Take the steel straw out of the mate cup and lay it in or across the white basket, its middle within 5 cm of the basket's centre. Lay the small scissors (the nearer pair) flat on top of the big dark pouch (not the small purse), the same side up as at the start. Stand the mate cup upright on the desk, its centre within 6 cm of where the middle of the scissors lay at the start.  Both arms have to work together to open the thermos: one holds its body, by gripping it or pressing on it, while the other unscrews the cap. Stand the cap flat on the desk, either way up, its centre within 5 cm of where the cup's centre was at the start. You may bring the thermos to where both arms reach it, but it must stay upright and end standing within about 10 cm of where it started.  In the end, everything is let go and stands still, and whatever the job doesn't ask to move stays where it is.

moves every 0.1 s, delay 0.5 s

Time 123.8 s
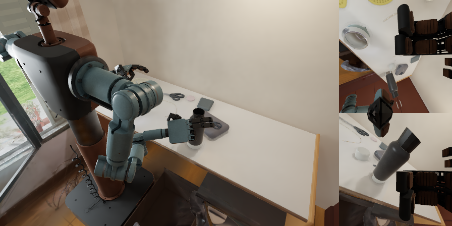C542 R526674424529567569408500538142e459660348 L442671523548563438565521573142e316663491

hold
hold
hold
hold
hold
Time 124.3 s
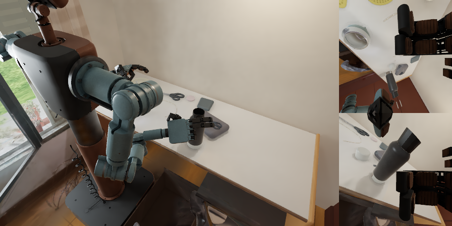C542 R526674424528567569408500538142e459660348 L442671523548563438565521573142e316663491

hold
hold
hold
hold
hold
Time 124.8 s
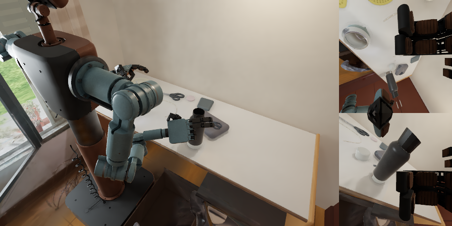C542 R526674424528567569408500538142e459660348 L442671523548563438565521573142e316663491

done
